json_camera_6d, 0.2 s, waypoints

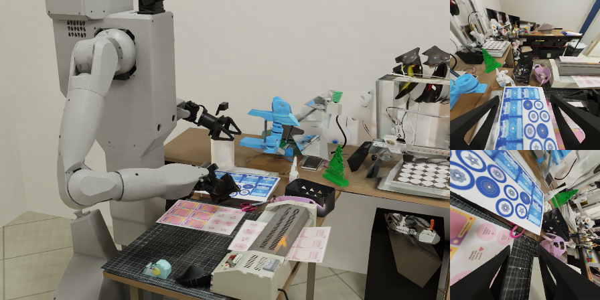R 33 163 1990, 57 29 77, 74 -59 -33, 47. L 40 -59 2109, 86 47 -19, -36 31 -88, 89. Camera 933, 0 -94 -34
{"right": {"position": [0.033, 0.163, 1.990], "rotation": [-0.358, -0.751, 0.554, 0.737, -0.592, -0.327], "gripper": 0.047}, "left": {"position": [0.040, -0.059, 2.109], "rotation": [0.349, -0.828, -0.439, -0.363, 0.312, -0.878], "gripper": 0.089}}

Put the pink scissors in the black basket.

{"right": {"position": [0.028, 0.182, 2.002], "rotation": [-0.105, -0.903, 0.416, 0.783, -0.333, -0.525], "gripper": 0.048}, "left": {"position": [0.039, -0.059, 2.109], "rotation": [0.347, -0.829, -0.439, -0.364, 0.313, -0.877], "gripper": 0.089}}
